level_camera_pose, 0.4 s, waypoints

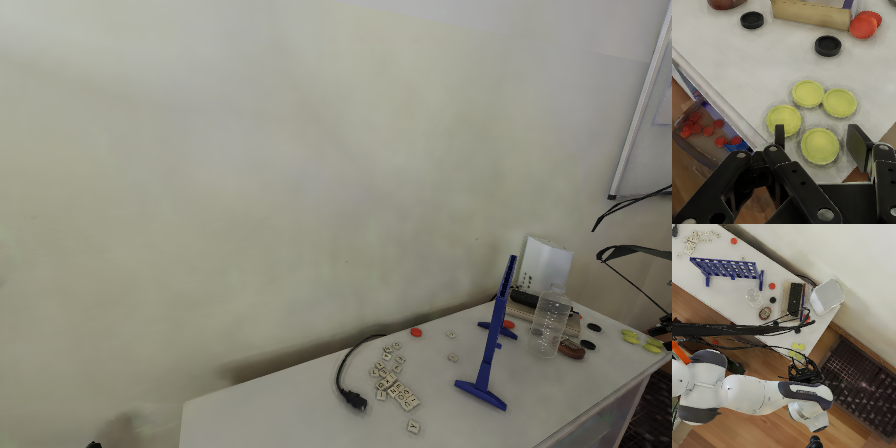R 897 519 608, -75 62 23, 32 3 95, 55. Camera 539, 0 30 95, 100 -1 0
R724630402425562523532503595055

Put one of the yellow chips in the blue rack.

R724632403425561526533500594054
